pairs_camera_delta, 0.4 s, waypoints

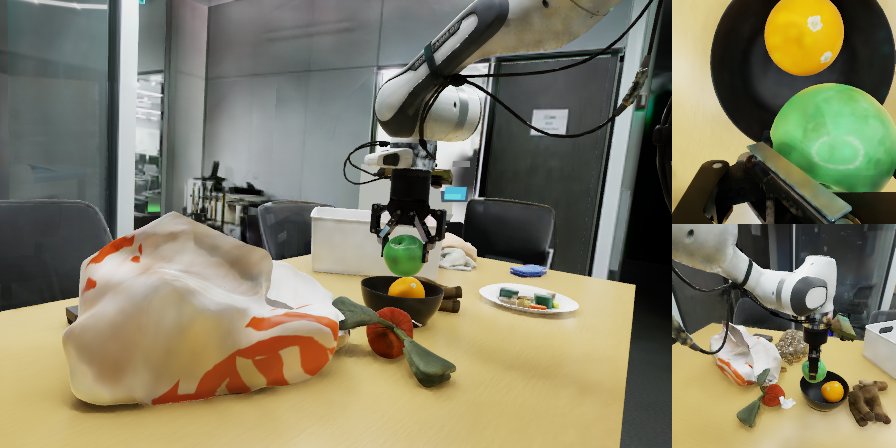R 132 66 866, -6 99 11, 89 10 -44, 78. Camera 296, 8 -99 -12

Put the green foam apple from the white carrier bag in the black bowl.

position x=-12 y=+20 z=+7 rotation rx=+0.3 ry=+1.9 rz=+1.0 grip=-40
